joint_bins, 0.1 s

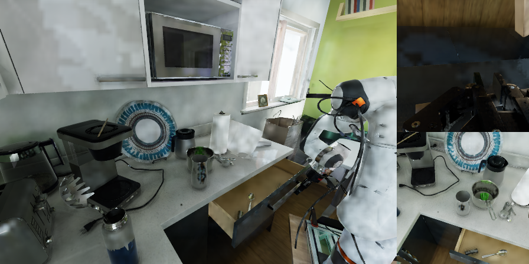R joints -49 10 -32 -148 54 140 -105, 119 -392 -89, 41 11 -91, 35 90 26, 20. Camera 321 528 565, 41 -84 -36, -90 -44 1

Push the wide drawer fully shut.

130 131 131 133 130 128 132 60
